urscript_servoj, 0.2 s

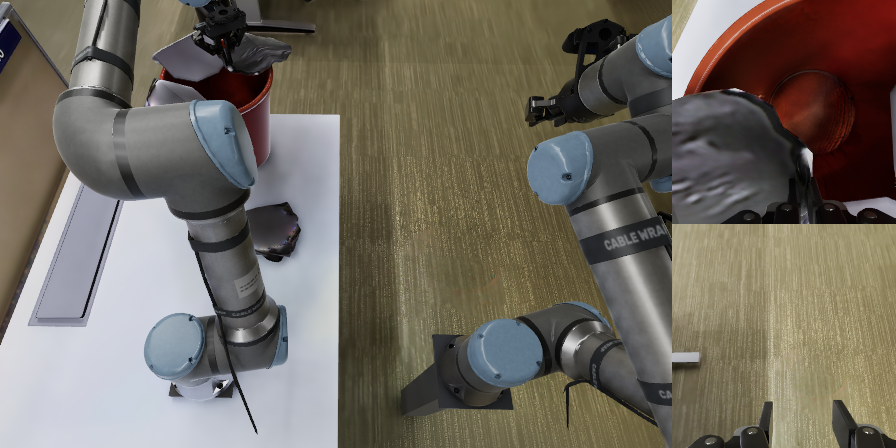R joints -73 -54 -112 -78 81 16, 377 -372 1197, 47 -1 -88, -2 -100 1, 44. L joints -80 -111 -67 -91 90 159, 663 284 1083, 1 0 -100, -51 86 -1, 9. Camera -161 9 1763, 48 0 -88, 2 -100 1
servoj([-1.2733, -0.9449, -1.9502, -1.3549, 1.4182, 0.2753]) # right
rq_move(127) # right
servoj([-1.3977, -1.9450, -1.1764, -1.5813, 1.5661, 2.7708]) # left
rq_move(229) # left

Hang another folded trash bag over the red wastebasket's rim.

rq_move(125) # right
servoj([-1.3981, -1.9506, -1.1721, -1.5892, 1.5737, 2.7705]) # left
rq_move(190) # left
